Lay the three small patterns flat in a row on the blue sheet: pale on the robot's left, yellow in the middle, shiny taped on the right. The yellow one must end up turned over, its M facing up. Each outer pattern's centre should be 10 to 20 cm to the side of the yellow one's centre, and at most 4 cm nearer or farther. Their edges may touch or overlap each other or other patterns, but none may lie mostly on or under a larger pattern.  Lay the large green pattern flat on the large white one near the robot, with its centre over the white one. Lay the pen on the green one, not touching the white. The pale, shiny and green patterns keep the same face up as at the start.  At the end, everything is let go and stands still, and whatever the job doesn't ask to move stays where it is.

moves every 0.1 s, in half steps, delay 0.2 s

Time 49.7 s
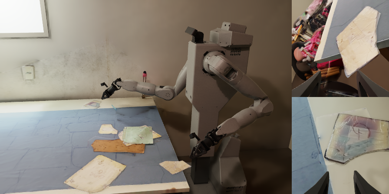C520 R402706786429570510523509597034e546685763 L565712566426534443480571568050e696672655 E500560

R604510467487558456507e511476419 L502508498
R610536433483560454500e505448324 L502496498
R609560415478560456500e489412258 L494484503
R600570430482556458500e480414259 L496488502
R593580435484552460500e475418276
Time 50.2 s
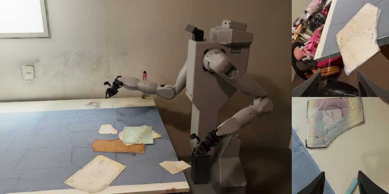C520 R414704791447580528554506584046e547682760 L566713566426535442480571568050e695669655 E500560

R579582434485540466500e481438315 L502508500
R567576434489530473500e489452354 L502514500
R551558435490518479500e495464391 L500510502
R532538445493510485500e497474429
R506510462494502495500
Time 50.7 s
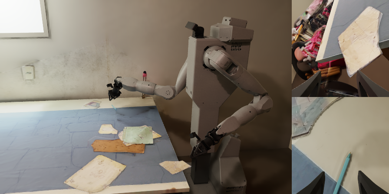C520 R424711789465588534572502569046e545673737 L566713566426535442480571568050e694665655 E500560

R494494483
R497486510
R499490510
R501494506
R500494502
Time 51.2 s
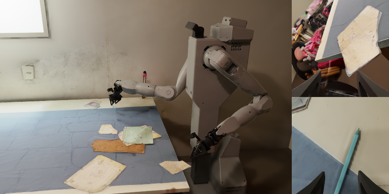C520 R427716780471590531573500568046e545671728 L566713566426535442480571568050e694665655 E500560

R500494500
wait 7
L500496500
hold
hold
hold
hold
hold
hold
R500506504
R499514506
R501530512502502500500
R500542516
R503540514
